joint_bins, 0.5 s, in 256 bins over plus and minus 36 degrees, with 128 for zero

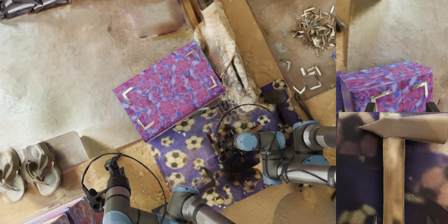R joints -21 -88 -147 -37 92 -29, 226 -111 56, -4 -1 -100, 99 13 -4, 50. L joints -45 -54 -109 -87 69 -52, 376 399 481, 48 -1 -87, 87 7 48, 50. Camera 405 173 1498, 7 -2 -100, -41 -91 -1

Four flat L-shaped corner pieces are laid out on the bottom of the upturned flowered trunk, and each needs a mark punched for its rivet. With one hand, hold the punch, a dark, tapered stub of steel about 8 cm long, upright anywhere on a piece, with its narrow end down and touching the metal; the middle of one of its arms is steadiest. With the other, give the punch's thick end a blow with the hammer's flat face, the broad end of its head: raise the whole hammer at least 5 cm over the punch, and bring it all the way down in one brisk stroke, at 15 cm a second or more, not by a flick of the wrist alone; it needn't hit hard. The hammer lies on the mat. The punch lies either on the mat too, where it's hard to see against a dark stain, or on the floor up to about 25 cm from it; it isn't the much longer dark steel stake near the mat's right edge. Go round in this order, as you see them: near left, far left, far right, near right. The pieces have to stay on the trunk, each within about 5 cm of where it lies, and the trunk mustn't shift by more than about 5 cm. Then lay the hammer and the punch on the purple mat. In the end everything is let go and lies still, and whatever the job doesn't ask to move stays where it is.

129 126 126 134 127 129 101 128 128 128 128 128 128 147
